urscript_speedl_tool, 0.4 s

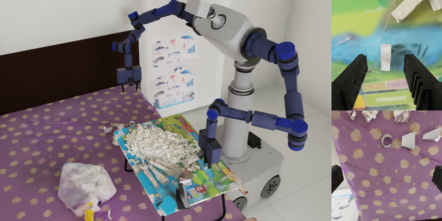R -228 1167 1948, -1 100 -1, -94 -1 -33, 82. L 196 1143 1233, -1 100 -1, -33 0 94, 32. Camera 1452, 0 56 83, 100 0 0

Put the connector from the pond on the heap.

speedl(in_tool([0.000, 0.000, 0.000, 0.00, 0.00, 0.00]), a=5) # right
rq_move(0) # right
speedl(in_tool([0.000, -0.001, 0.033, 0.00, 0.00, 0.00]), a=5) # left
rq_move(175) # left
